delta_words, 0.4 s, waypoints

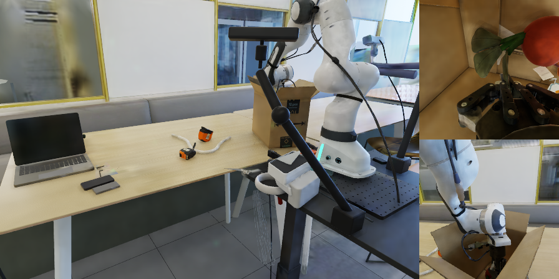R 448 398 1447, 27 92 -30, -12 34 93, 4. Camera 496, 0 33 95, 100 0 0

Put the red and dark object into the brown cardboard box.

R right 4 down 9 near 3 tipaway 1 cw 2 tipleft 1 close 4
